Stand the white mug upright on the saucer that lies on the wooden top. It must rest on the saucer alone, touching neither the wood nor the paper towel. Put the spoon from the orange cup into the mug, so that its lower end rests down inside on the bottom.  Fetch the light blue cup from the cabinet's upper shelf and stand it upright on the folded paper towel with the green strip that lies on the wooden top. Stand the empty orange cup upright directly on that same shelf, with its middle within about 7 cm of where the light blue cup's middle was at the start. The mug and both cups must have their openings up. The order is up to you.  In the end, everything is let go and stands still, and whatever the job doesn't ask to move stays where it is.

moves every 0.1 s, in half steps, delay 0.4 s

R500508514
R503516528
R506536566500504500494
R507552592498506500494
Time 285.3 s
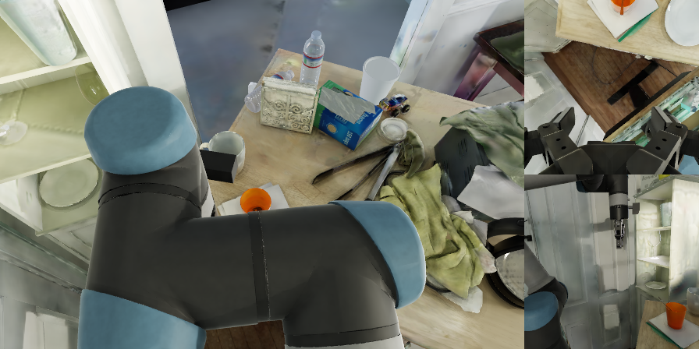C559 R479623288502600500599498483085

R510570620498508500489
R510576628498506500494
R510580636500506502490
R510580636498506502494
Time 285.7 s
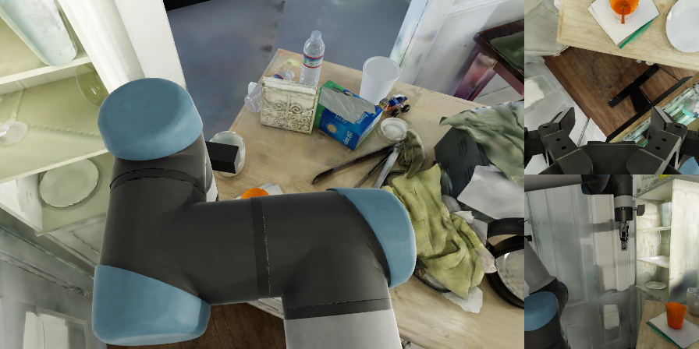C559 R479627298502600501598499481079

R510578636498508502489
R510576636498508500494
R510576636500508500490
R510578636500508500495
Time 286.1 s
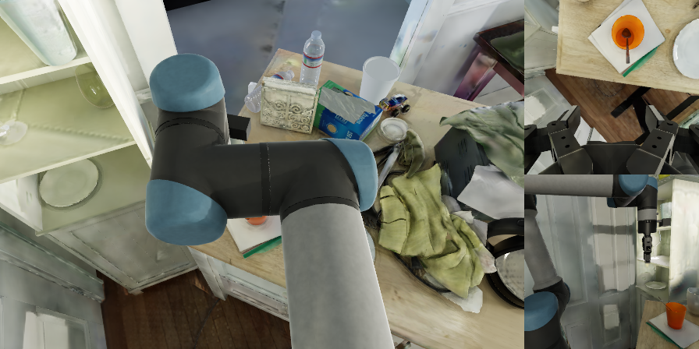C559 R481641322501600501597499477069

R512578636500508502489
R512578636498508502494
R512572628498506502490
R510568618498506500500
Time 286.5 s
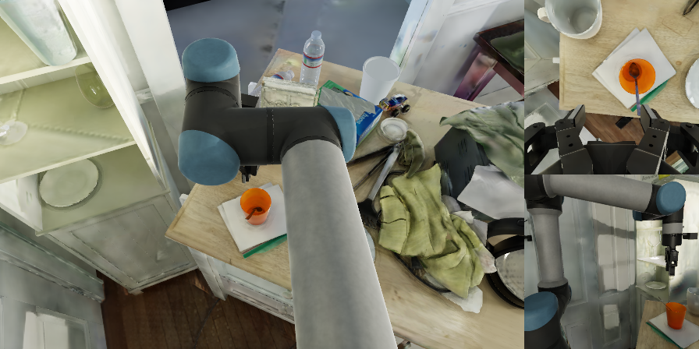C559 R483654347501600500596499473058

R507550584500504500494
R504536558
R503518524
R502510512
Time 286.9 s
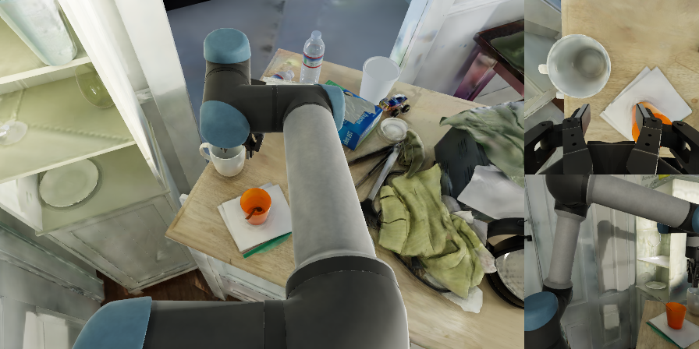C559 R485668373500600500595500469048

R502506500
R502506500
R502506498
R502506498
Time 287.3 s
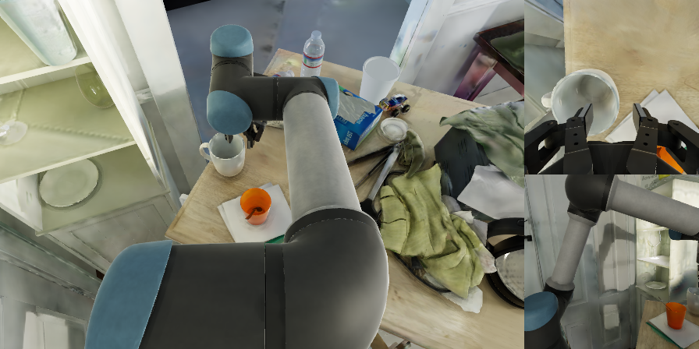C559 R485671378500600500595500468046

R502504498
R502504498
hold
hold
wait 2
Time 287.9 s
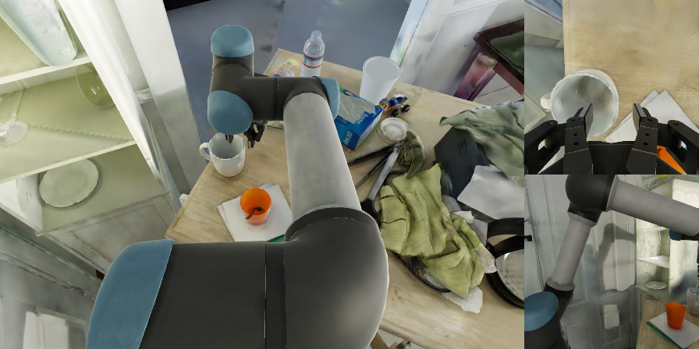C559 R485671378500600500595500468046

R500516498
R502532496
R502554494
R504564496
R502556498
R502540500
R500518500
R500510500
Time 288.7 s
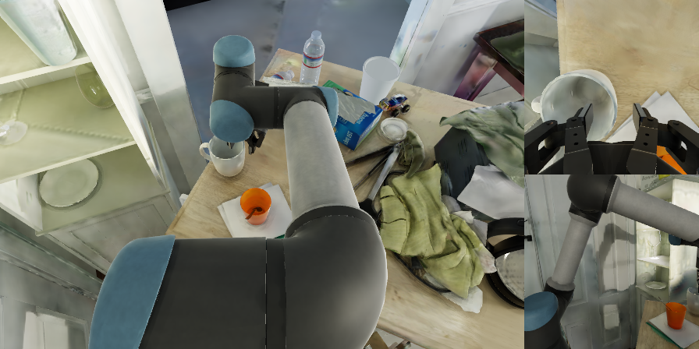C559 R486680377500600500595500468046

hold
hold
R500500500500502500460
R500502500500502500460
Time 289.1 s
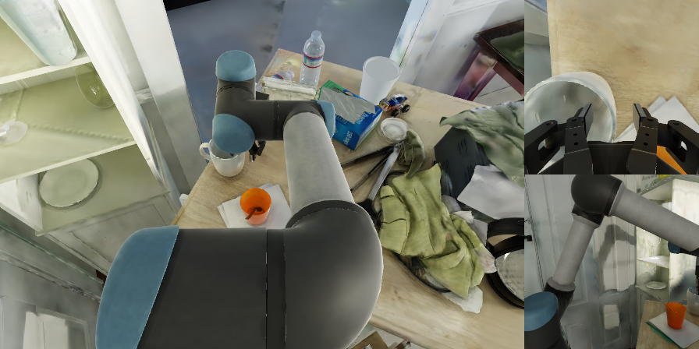C559 R486684377500600500595500468046

R500502500500500500460
R500500500500500500470
R500500500500500500485
R500500500500500500492
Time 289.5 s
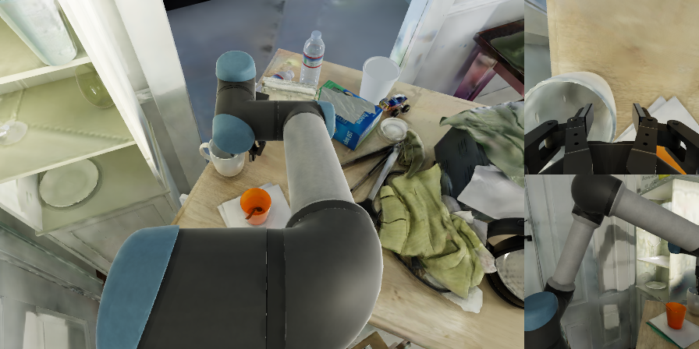C559 R486684377500600500594500467030

R500500500500500500492
R500486498500500500492
R500472498
R508438498
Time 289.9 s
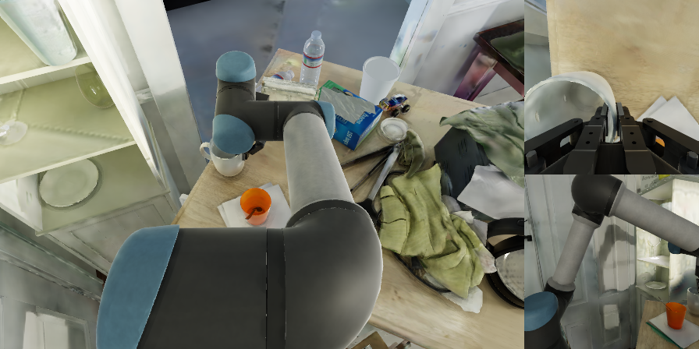C559 R486684377500600500595500468008

R516410497
R552414488
R579436479
R611468460502502502493
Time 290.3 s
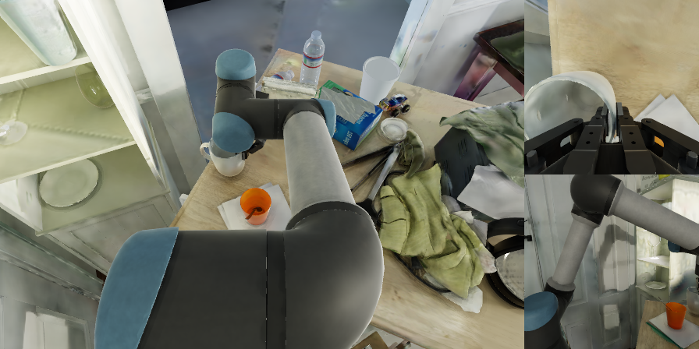C559 R486679376500600499595500468007

R620480448
R626490428
R621490420504500502493
R617490410
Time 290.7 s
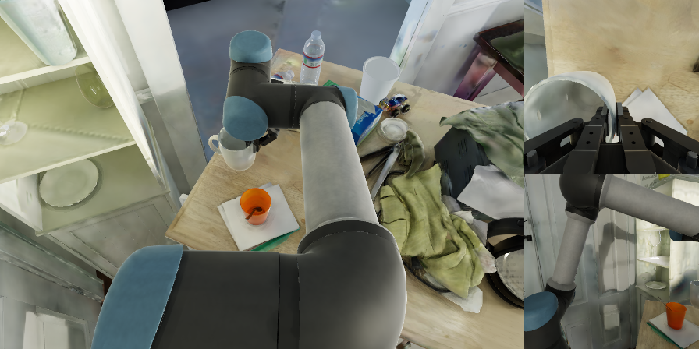C559 R501670371499600499595500467007

R615490410
R615490408502500502493
R615492408
R611492404
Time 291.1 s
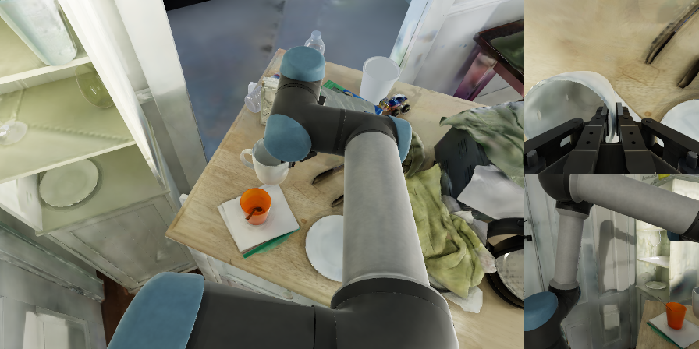C559 R521670358498600500594502467007

R607492400502500502493
R593492395
R580494391
R555514410502500500493
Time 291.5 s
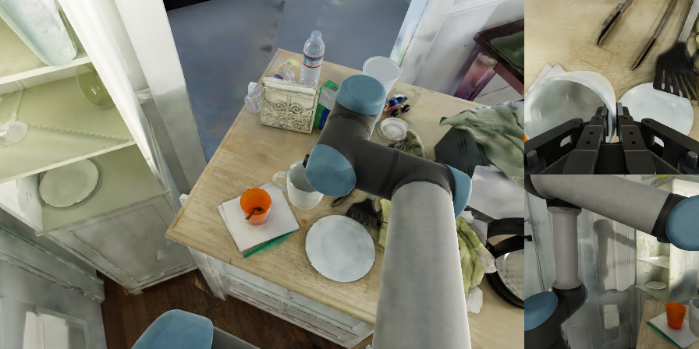C559 R544670339496600500594504467007

R542534429
R521544465
R509538484
R502518500
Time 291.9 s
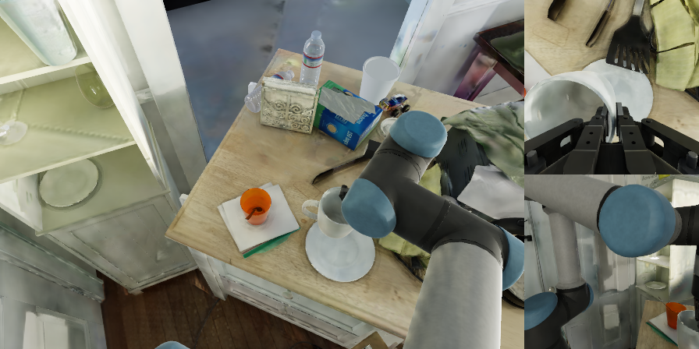C559 R556670322495600500594505467007

R500506500
hold
R500496502
hold
